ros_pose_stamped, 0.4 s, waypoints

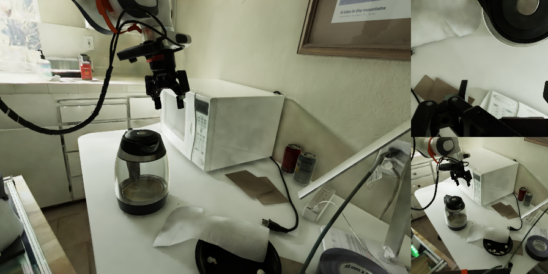R 440 -56 285, 6 -22 -97, -14 97 -22, 88. Camera 46 -537 444, 71 60 -36, 67 -74 9
pose: {position: {x: 0.4396, y: -0.0563, z: 0.2854}, orientation: {x: -0.071, y: 0.991, z: -0.111, w: 0.023}}
gripper: {position: 0.0884}

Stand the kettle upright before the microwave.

pose: {position: {x: 0.4054, y: -0.0248, z: 0.2840}, orientation: {x: -0.322, y: 0.944, z: -0.067, w: -0.003}}
